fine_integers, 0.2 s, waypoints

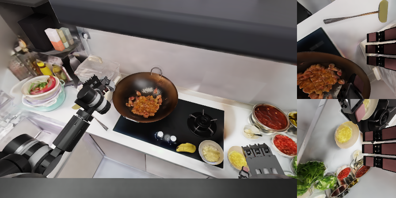R 300 -497 183, 60 50 -62, 71 -70 12, 49, tips -24 92 161, -29 139 167, -34 162 144, -31 182 118. L 733 261 233, 83 -50 -24, -22 -69 69, 62, tips -23 -98 158, -19 -162 173, -27 -182 148, -26 -201 120. Base. Camera 112 -1 937, 62 0 -79, 0 -100 0
29951,-49743,18349,-24006,-10869,-12260,4861,-2380,9203,16107,-2929,13947,16695,-3365,16224,14392,-3093,18208,11772,73333,26146,23340,19924,2473,12410,6181,-2304,-9787,15830,-1926,-16188,17333,-2679,-18248,14796,-2602,-20078,11972,0,0,0

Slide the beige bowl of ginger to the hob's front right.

done
